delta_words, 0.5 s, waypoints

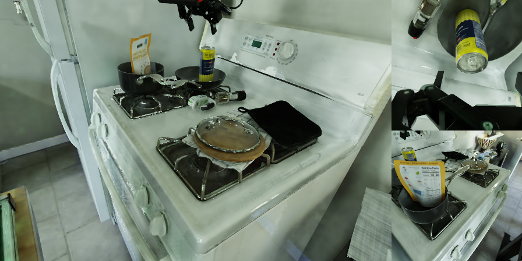R 30 106 809, 27 88 39, -82 0 58, 88. Camera 353, 3 53 85, 100 -5 0

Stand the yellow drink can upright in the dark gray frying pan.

done
